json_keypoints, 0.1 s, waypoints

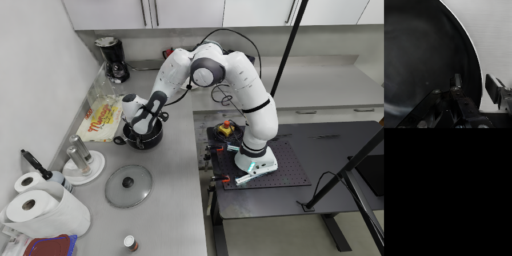R 590 -159 81, -1 0 -100, -1 100 0, 34. Camera 347 608 983, -5 -70 -72, -100 7 0
{"arm": {"points": [590.4, -159.2, 200.9, 590.0, -186.3, 80.9, 589.5, -132.1, 80.9]}}

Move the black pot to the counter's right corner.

{"arm": {"points": [591.7, -159.0, 200.7, 591.5, -175.7, 80.7, 591.5, -141.5, 80.8]}}
